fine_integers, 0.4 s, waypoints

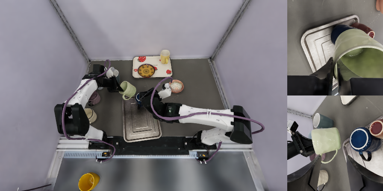R 239 36 229, 90 22 -37, -17 -61 -78, 49. L 327 198 149, 36 -56 -74, -1 -80 60, 7. Camera -108 18 852, 48 3 -88, 0 -100 -4
23862,3584,22926,-20187,7933,-12013,4865,32658,19792,14929,24588,1375,4637,714

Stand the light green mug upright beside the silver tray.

23820,3127,17571,-23424,7011,-13821,4738,33266,24668,14716,26704,1328,4777,0
